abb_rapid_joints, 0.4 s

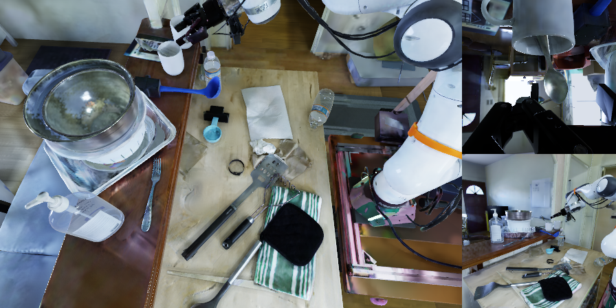R joints -62 25 31 -94 64 140 -97, 708 -369 322, 85 25 -47, -27 96 2, 65. Camera 475 308 862, 4 -45 -89, -100 -9 0
MoveAbsJ [-61.8,25.4,30.6,-93.9,63.6,140.5,-97.1], vmax, fine, tool0;
g_MoveTo 64.7;

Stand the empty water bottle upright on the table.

MoveAbsJ [-64.5,10.2,30.3,-114.3,71.8,148.5,-89.7], vmax, fine, tool0;
g_MoveTo 64.5;
